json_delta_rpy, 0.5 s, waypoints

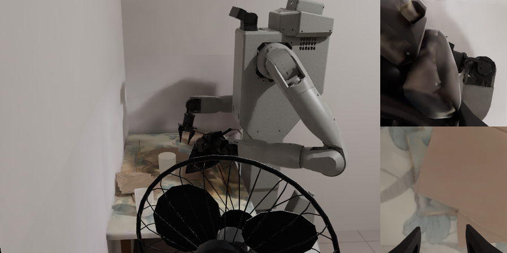R 361 -257 76, 21 17 -96, 98 -5 20, 43. L 275 -40 181, 45 -89 -5, 6 -2 100, 25. Camera 551 1733 893, -10 -93 -34, -99 11 0

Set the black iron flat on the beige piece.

{"right": {"position": {"x": 1.7, "y": -2.4, "z": 0.7}, "rotation": {"roll": 0.0, "pitch": 0.0, "yaw": -0.1}, "grip": 0.49}, "left": {"position": {"x": -0.6, "y": 0.3, "z": -34.7}, "rotation": {"roll": 0.0, "pitch": 0.1, "yaw": -0.5}, "grip": 0.00}}
